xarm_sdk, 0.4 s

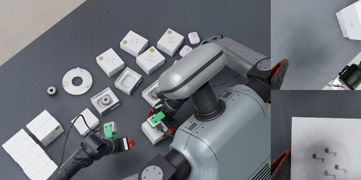R 202 28 64, 3 47 -88, 100 -9 -2, 88. L 218 204 132, -1 -42 -91, -51 -78 37, 91. Camera -81 399 1390, 32 -28 -90, -66 -75 0
right.set_servo_cartesian([201.6, 28.1, 64.4, -178.9, -28.3, 84.2])
right.set_gripper_position(814)
left.set_servo_cartesian([218.1, 203.9, 131.7, 157.8, -11.8, -28.5])
left.set_gripper_position(848)

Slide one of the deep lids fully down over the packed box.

right.set_servo_cartesian([195.6, 30.1, 56.8, -180.5, -27.9, 85.3])
right.set_gripper_position(429)
left.set_servo_cartesian([218.1, 203.9, 131.7, 157.8, -11.7, -28.6])
left.set_gripper_position(850)
